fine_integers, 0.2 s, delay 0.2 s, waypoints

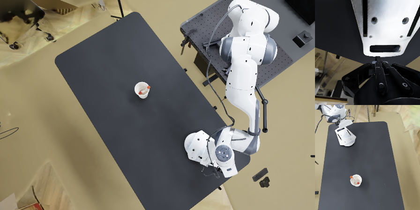R 507 548 65, -16 30 -94, -88 -47 0, 1. Camera 802 303 1284, -14 -20 -97, -82 57 0
50729,54834,6536,-25091,15148,4403,60

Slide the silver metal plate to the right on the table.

50922,54451,2517,-25106,15112,4441,15
